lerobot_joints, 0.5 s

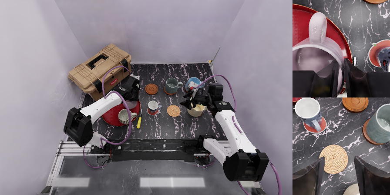R joints 0 56 42 -27 -50 -37, 256 -192 178, 49 76 -42, 85 -52 5, 51. L joints -34 87 64 -33 -12 -23, 311 116 118, 57 -15 -81, -16 -99 7, 7. Camera -126 23 852, 51 2 -86, 0 -100 -3
{"right_j1.pos": -0.5, "right_j2.pos": 56.4, "right_j3.pos": 41.8, "right_j4.pos": -27.0, "right_j5.pos": -50.5, "right_j6.pos": -37.1, "right_grip.pos": 55, "left_j1.pos": -34.3, "left_j2.pos": 86.5, "left_j3.pos": 64.1, "left_j4.pos": -32.9, "left_j5.pos": -11.8, "left_j6.pos": -22.6, "left_grip.pos": 8}

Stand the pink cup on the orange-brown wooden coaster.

{"right_j1.pos": -17.8, "right_j2.pos": 48.2, "right_j3.pos": 53.6, "right_j4.pos": -48.5, "right_j5.pos": -18.9, "right_j6.pos": -15.0, "right_grip.pos": 55, "left_j1.pos": -34.2, "left_j2.pos": 84.1, "left_j3.pos": 71.4, "left_j4.pos": -40.0, "left_j5.pos": -11.8, "left_j6.pos": -22.4, "left_grip.pos": 0}
